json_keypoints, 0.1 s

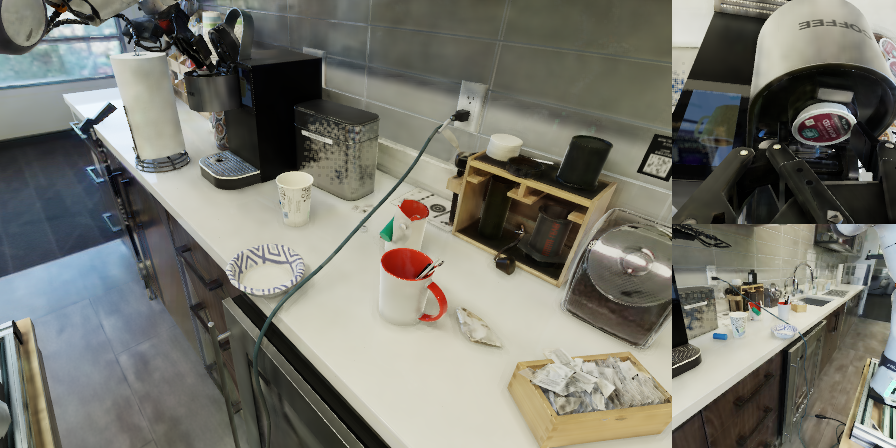R 644 498 312, 52 8 -85, -17 98 -1, 53. Camera 239 -579 513, 53 66 -53, 79 -62 2
{"arm": {"points": [581.6, 488.3, 414.3, 650.1, 462.3, 312.5, 637.5, 534.0, 311.7]}}

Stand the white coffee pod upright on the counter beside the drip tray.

{"arm": {"points": [583.3, 488.8, 406.4, 653.5, 464.9, 305.2, 639.6, 536.8, 305.1]}}
